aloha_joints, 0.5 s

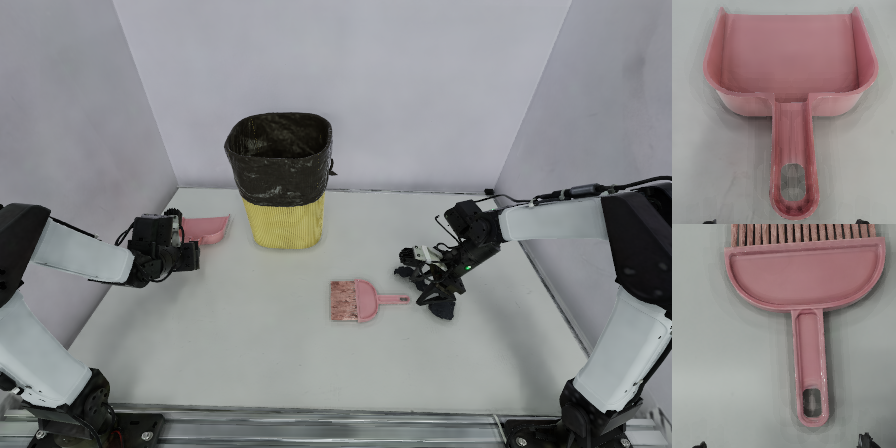R joints 20 102 60 -36 -35 -65, 288 -189 67, -4 60 -80, 100 0 -5, 62. L joints -7 92 32 21 -11 -8, 391 385 64, 78 10 -62, 12 -99 -1, 62. Camera -172 11 655, 76 -1 -65, 1 -100 2
[-0.116, 1.608, 0.556, 0.371, -0.192, -0.144, 0.64, 0.351, 1.779, 1.054, -0.627, -0.619, -1.134, 0.65]

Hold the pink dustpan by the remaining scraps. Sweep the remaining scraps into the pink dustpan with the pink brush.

[-0.086, 1.859, 0.714, 0.552, -0.167, -0.133, 0.64, 0.443, 1.892, 1.032, -0.359, -0.568, -1.023, 0.64]
